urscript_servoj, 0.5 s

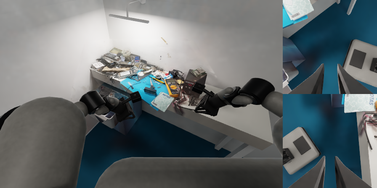R joints 6 73 3 -144 32 58 -37, 433 -204 202, 26 39 -88, 82 -57 -1, 16. L joints -4 63 -25 -138 13 46 -40, 427 107 164, 20 -53 -82, -94 -35 -1, 22. Torso joints 720. Base. Camera 65 61 680, 70 0 -71, 1 -100 0
servoj([0.1113, 1.2781, 0.0474, -2.5091, 0.5611, 1.0189, -0.6499]) # right
rq_move(211) # right
servoj([-0.0692, 1.0950, -0.4363, -2.4000, 0.2223, 0.7976, -0.6952]) # left
rq_move(193) # left
set_torso([0.720])
set_base([0.000, 0.000, 0.0000])

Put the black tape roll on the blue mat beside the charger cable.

rq_move(208) # right
rq_move(192) # left
set_base([0.024, -0.004, 0.0000])
